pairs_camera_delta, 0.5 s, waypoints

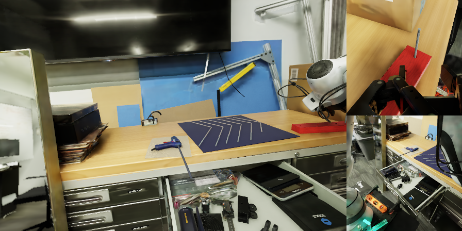R 726 -6 725, 74 42 52, 51 15 -85, 51. Camera 298, -7 -97 -23

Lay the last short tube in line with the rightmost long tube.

position x=+4 y=-3 z=+2 rotation rx=+0.6 ry=+0.0 rz=+0.0 grip=-1
